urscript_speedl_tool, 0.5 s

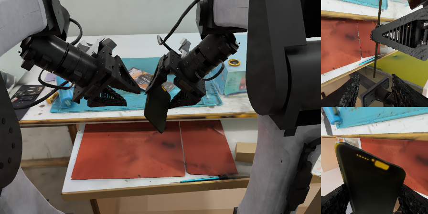R -10 370 466, -68 74 3, 73 68 -7, 61. L -71 322 415, 70 69 17, 71 -71 -4, 43. Camera 522, -2 65 76, 100 2 0

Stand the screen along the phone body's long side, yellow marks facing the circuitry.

speedl(in_tool([0.000, 0.000, 0.000, 0.00, -0.01, 0.00]), a=5) # right
rq_move(103) # right
speedl(in_tool([0.003, 0.001, 0.000, 0.00, 0.01, 0.01]), a=5) # left
rq_move(157) # left
